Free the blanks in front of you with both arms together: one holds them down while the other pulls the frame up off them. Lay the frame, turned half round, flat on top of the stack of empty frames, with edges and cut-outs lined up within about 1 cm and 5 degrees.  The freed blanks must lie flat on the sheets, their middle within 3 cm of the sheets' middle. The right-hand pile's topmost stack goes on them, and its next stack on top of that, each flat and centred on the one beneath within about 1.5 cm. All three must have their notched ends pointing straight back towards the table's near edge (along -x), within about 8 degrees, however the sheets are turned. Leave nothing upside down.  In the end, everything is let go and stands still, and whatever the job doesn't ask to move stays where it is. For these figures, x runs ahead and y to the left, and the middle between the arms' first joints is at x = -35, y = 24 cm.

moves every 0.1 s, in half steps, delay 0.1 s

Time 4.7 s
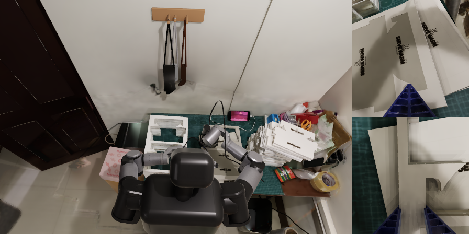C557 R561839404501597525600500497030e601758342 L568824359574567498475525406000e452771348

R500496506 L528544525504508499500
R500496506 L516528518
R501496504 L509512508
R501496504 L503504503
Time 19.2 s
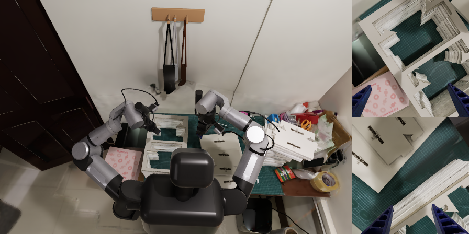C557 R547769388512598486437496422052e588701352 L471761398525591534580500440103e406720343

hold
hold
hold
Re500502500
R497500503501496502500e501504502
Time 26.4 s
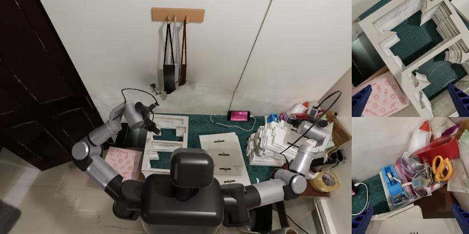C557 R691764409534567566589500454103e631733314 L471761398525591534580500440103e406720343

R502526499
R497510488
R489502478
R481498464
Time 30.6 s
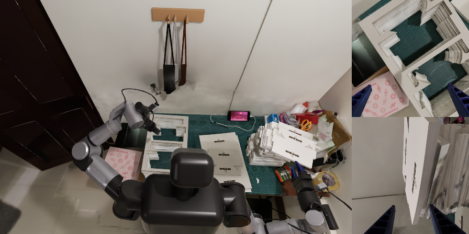C557 R663766347513509599501600491047e601782271 L471761398525591534580500440103e406720343

R509518545521502502495
R507506558510500499492
R506504563502500501494
R505496546500498500490
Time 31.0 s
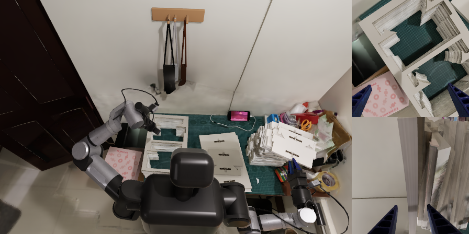C557 R665769358514500599500600500038e598786279 L471761398525591534580500440103e406720343

R502496529500498500493
R503498512500500500466
R499498504502500499469
R501498502502500499483
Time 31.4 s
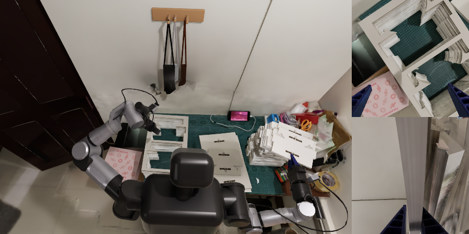C557 R665769361513501599500600500009e599786281 L471761398525591534580500440103e406720343

R501498502500500500492
R500498500500500500494
R500498500500500500495
R500490500500500500495
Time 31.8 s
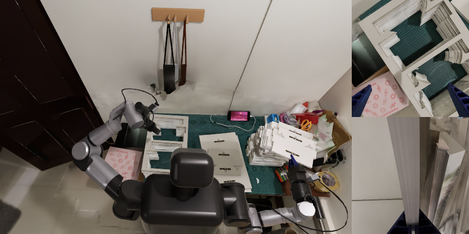C557 R665768361513500599500600500006e599786281 L471761398525591534580500440103e406720343

R500480500
R500460500
R500444500
R502450499
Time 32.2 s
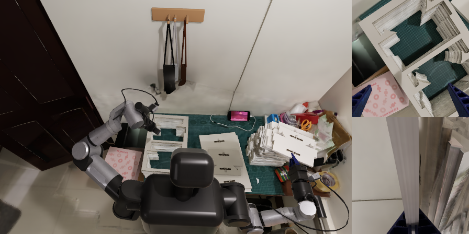C557 R665762362513501599499600499006e600785281 L471761398525591534580500440103e406720343

R501466498
R501484498
R502490499
R502494499
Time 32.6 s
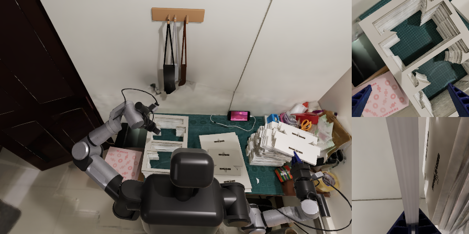C557 R665759362513501599499600499006e602784281 L471761398525591534580500440103e406720343

R502494499
R502494499
R502494499
R501496498
R499496498
hold
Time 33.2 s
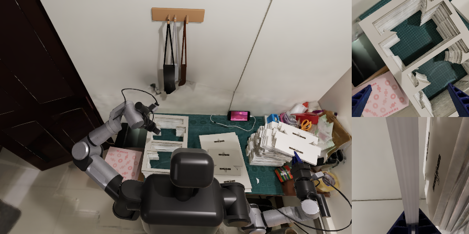C557 R665758362513501599500600499006e602784281 L471761398525591534580500440103e406720343

hold
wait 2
R486498508498496499495
R472496517496492499495
R436490538487480498495
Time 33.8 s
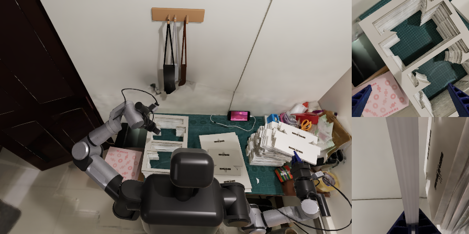C557 R663758362512501599500600499006e603784280 L471761398525591534580500440103e406720343

R409488552480472497495
R393484561478468496495
R390486559478468496495
R384490551477466494495
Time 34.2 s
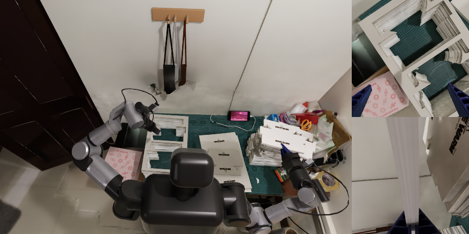C557 R642754374490516598502599484006e608780282 L471761398525591534580500440103e406720343

R379498544476464497495
R391508526479462492495
R403512510481458487495
R420518498483458484495
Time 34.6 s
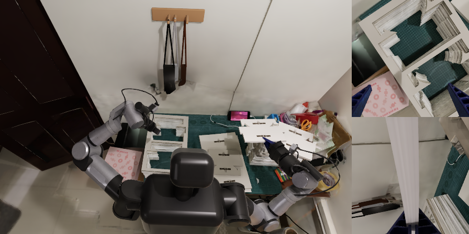C557 R622754380468530590512595472006e614775285 L471761398525591534580500440103e406720343

R431520491484458482495
R435524484484458482495e541450496
R436526479484458482495e541444490
R440536472482460480494
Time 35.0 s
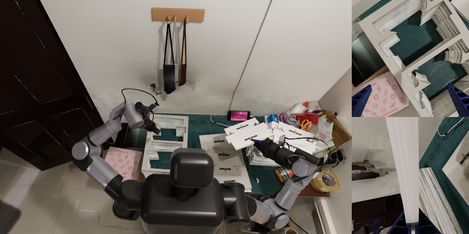C557 R605758377446546570536588470006e622766288 L471761398525591534580500440103e406720343

R438538466482458482494
R435534465484458482494e529452506
R435534465484458482494e530442504
R442538465484458480494
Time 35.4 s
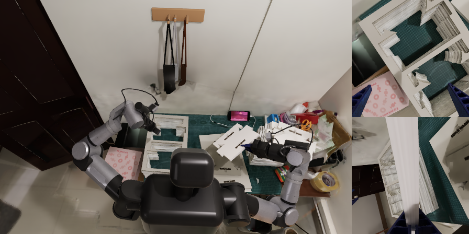C557 R592765369435561546556578474006e628756290 L471761398525591534580500440103e406720343

R446536466484458482494
R449532469486456481494e522436533
R454532470486456479494e523420537
R463532473486458479494
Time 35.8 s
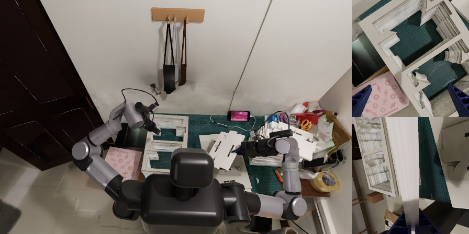C557 R581772363435574518573567487006e632745296 L471761398525591534580500440103e406720343

R465530475489458482494
R472526477495456485494
R475526480502452487494e498456544
R483524484505452488494e496458543
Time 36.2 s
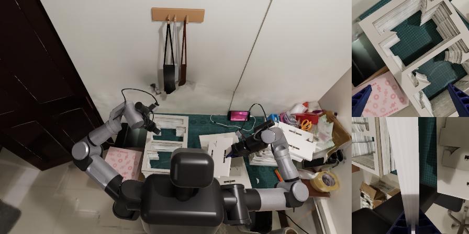C557 R575777358442581495580558512007e632737307 L471761398525591534580500440103e406720343

R489524484504454486494
R494522487504454486494
R495520491505454488494
R500520494505454490494e484488544
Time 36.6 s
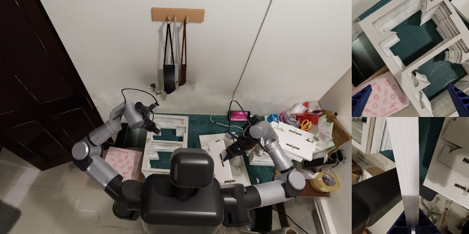C557 R573782355454586481577550540007e630734316 L471761398525591534580500440103e406720343

R503520495507452490494e485482540
R510518497506454486494
R508518498504452486494
R509516502505452488494
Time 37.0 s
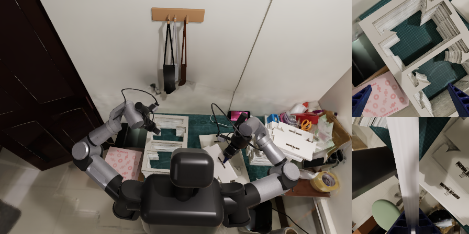C557 R574786354469591471562542567007e626733324 L471761398525591534580500440103e406720343

R512516505505454488494e482472532
R522518510505456482494
R527522515503458476494
R530520518501456475494
